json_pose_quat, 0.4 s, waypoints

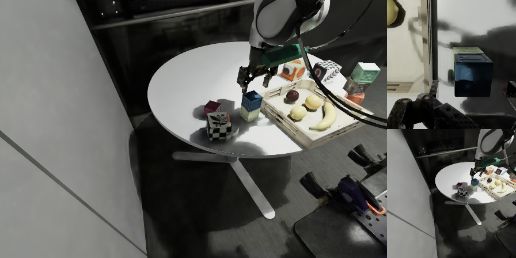R 591 107 127, 0 1 -100, 2 100 1, 87. Camera 141 525 527, 66 -25 -71, -41 -91 -7
{"arm": {"position": [0.591, 0.107, 0.127], "rotation": [0.000, -0.009, -1.000, -0.003], "gripper": 0.087}}

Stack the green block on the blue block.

{"arm": {"position": [0.568, -0.108, 0.163], "rotation": [0.000, -0.164, -0.986, 0.003]}}
